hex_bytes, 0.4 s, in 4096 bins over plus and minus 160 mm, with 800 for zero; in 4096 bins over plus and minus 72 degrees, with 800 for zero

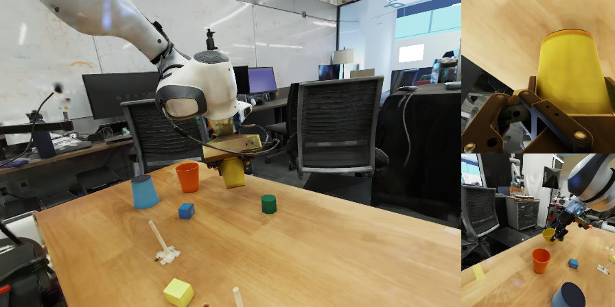R -20 251 652, 4 90 44, -99 8 -6, 71. Camera 331, -3 29 96, 99 10 0

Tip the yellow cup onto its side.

8427BD8107E3AA877AA44
